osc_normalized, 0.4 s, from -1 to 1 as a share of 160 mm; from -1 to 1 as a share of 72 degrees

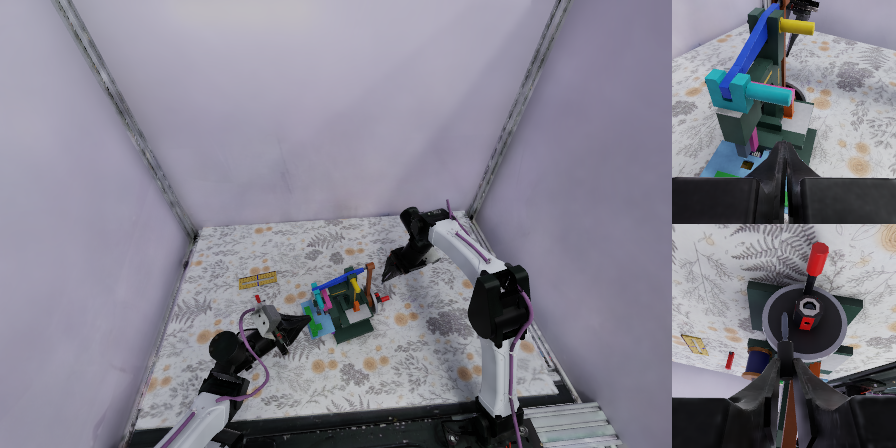R 394 -133 132, 5 30 -95, -93 -34 -15, 11. L 247 110 198, 51 -86 7, -86 -51 1, 0. Camera -95 53 879, 70 -5 -72, -9 -100 -2

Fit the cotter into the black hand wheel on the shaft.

[0.022, 0.016, -0.017, -0.006, -0.008, 0.001, 1.00, 0.000, 0.000, 0.000, 0.000, 0.000, 0.000, 1.00]
